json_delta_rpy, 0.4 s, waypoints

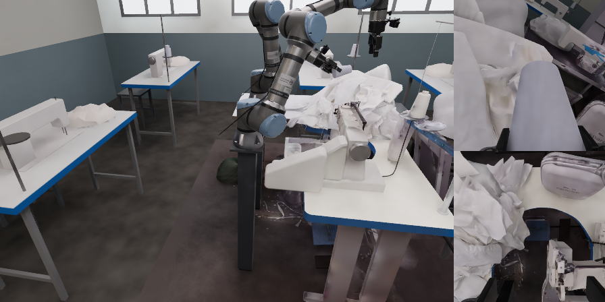R 604 59 514, 9 0 -100, 0 -100 0, 87. L 496 335 359, 87 -16 -46, 11 -86 50, 68. Camera 144 -1607 812, -17 86 -48, 98 18 -2

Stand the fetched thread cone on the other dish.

{"right": {"position": {"x": 0.2, "y": -0.1, "z": 0.1}, "grip": 1.00}, "left": {"position": {"x": 51.2, "y": -154.0, "z": 37.0}, "rotation": {"roll": -8.9, "pitch": -15.9, "yaw": -13.1}, "grip": 0.33}}
